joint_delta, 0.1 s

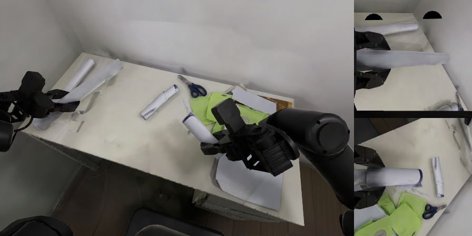R joints -62 -36 50 -114 -136 79 -66, 393 -12 144, 28 41 -87, 82 -57 0, 46. L joints 33 55 52 -119 17 53 -47, 423 560 115, 69 -1 -73, -36 -88 -32, 44. Camera 143 28 701, 48 14 -87, 29 -96 0

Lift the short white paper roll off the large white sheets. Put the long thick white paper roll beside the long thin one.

R442601504573670606688496 L406508435498521632628496
